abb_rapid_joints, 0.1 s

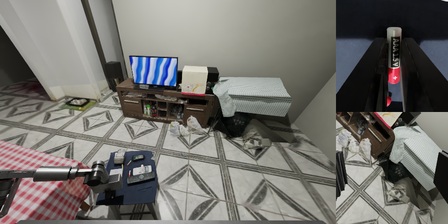R joints 156 12 -52 -108 107 128 8, 350 -515 763, 88 1 -47, 31 -77 57, 72. L joints 62 65 -24 -90 -42 67 93, 361 348 8, -4 4 -100, -21 98 4, 9. Base. Camera 80 1 822, 81 1 -58, 0 -100 -1
T_ROB_R: MoveAbsJ [156.4,11.7,-52.3,-107.6,107.4,127.7,7.6], vmax, fine, tool0;
T_ROB_R: g_MoveTo 71.9;
T_ROB_L: MoveAbsJ [62.1,65.2,-23.8,-89.7,-42.0,67.4,93.2], vmax, fine, tool0;
T_ROB_L: g_MoveTo 8.9;
Set_base [0.0,0.0,0.0];

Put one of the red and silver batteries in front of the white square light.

T_ROB_L: MoveAbsJ [62.9,64.0,-24.9,-89.4,-42.9,66.6,100.2], vmax, fine, tool0;
T_ROB_L: g_MoveTo 4.1;
Set_base [-0.2,0.3,0.0];
